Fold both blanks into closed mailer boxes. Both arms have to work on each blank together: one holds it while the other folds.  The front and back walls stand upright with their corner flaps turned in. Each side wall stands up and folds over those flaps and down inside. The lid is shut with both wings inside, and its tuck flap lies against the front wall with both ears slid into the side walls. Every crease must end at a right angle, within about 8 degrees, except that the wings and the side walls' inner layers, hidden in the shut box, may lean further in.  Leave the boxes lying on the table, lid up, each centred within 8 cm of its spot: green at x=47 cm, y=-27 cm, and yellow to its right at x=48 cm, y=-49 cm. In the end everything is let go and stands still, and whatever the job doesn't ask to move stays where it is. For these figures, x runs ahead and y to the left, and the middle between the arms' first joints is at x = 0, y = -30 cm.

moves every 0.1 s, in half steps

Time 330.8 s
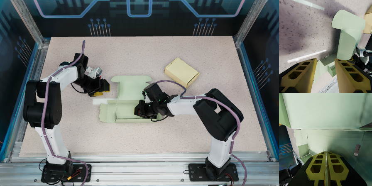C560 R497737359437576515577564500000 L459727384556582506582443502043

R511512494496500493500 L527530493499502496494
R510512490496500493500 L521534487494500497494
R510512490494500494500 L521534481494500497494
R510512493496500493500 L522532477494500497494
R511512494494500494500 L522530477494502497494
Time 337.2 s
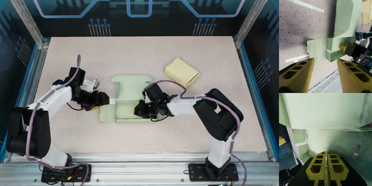C560 R497737359437576515577564500000 L459721364556582512582443501054

R510512493494500494500 L476500482492504500500
R511512494494500494500 L476498488494504500500
R510512493496500493500 L476496490494504500500
R510512490494500494500 L480494489496504499500
R510512490494500494500 L486494492494502497500
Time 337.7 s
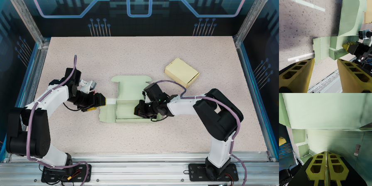C560 R497737359437576515577564500000 L456722363555583511583444501054

R510512493496500493500 L493492493
R511512491496500493500 L496492493494502497500
R510512493496500493500 L497492494
R511512494494500494500 L497492494
R511512494494500494500 L499492499
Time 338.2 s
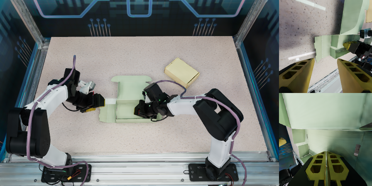C560 R497737359437576515577564500000 L455722362555583509583445502054

R510512493496500493500 L501492501
R508512491496500493500 L503494503
R510512490494500494500 L504498501
R511512494494500494500
R511512494496500493500
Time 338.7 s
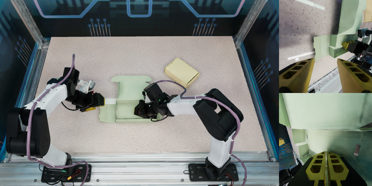C560 R497737359437576515577564500000 L455721362556582509583444502054

R510512493494500494500
R510512490494500494500
R511512491496500493500
R510512490496500493500
R510512493494500494500
R510512493494500494500 L500528500
R510512493494500494500 L500550500
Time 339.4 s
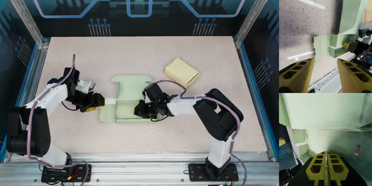C560 R497737359437576515577564500000 L455722362556582508582444502054

R508512491496500493500 L501566496
R510512493496500493500 L501556493
R510512493496500493500 L501548499504500499496
R511512494494500494500 L501540504507500499500
R511512494494500494500 L501540501
